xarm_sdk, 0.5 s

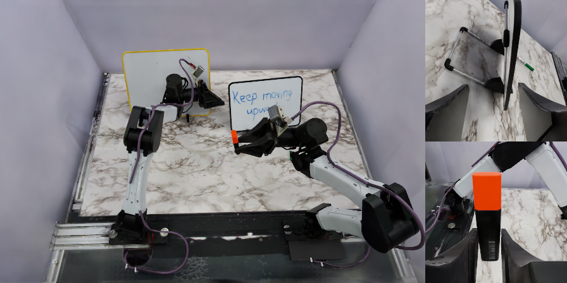R 194 -38 293, -7 99 13, 100 7 -1, 24. L 497 7 124, 17 -99 -1, -76 -14 63, 58. Camera -175 50 956, 50 -1 -87, -2 -100 0
right.set_servo_cartesian([193.7, -37.5, 293.4, -3.7, -82.3, -82.3])
right.set_gripper_position(229)
left.set_servo_cartesian([496.9, 6.6, 124.3, 91.3, -50.8, 8.6])
left.set_gripper_position(556)

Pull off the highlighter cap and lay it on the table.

right.set_gripper_position(3)
left.set_servo_cartesian([419.6, 37.2, 179.0, 88.4, -60.2, 8.3])
left.set_gripper_position(566)
